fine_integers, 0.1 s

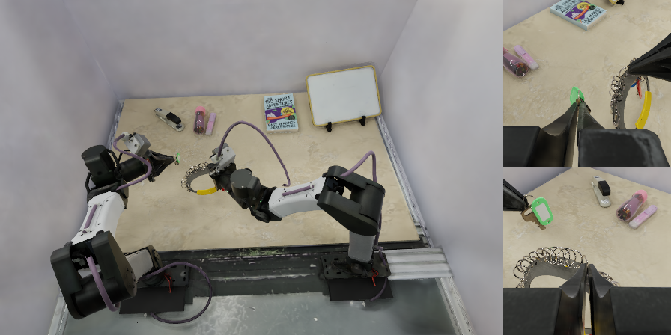R 292 129 170, 78 62 -7, 62 -78 -1, 2. L 307 250 197, 61 -78 -15, -78 -62 2, 2. Camera -149 13 879, 52 -2 -86, -4 -100 -1
29170,12875,17011,-19072,-6513,-17689,202,30688,25026,19695,18287,-8588,15565,183

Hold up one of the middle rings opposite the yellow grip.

28873,12222,15778,-19533,-6793,-17553,0,30848,25137,19978,18254,-8771,15729,0
